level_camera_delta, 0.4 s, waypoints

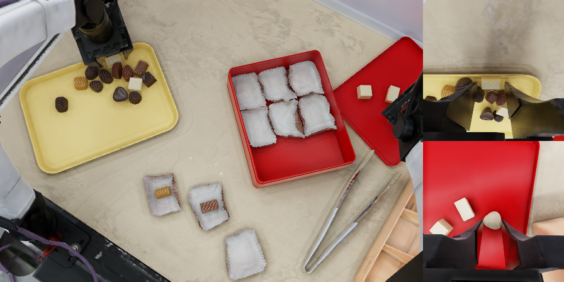R 404 727 255, 51 72 47, 69 -1 -73, 32. L -223 726 392, -13 95 28, 93 2 36, 52. Camera 751, 0 96 27, 100 0 0

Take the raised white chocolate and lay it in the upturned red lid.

R501497500501500500514 L500500500500500500478
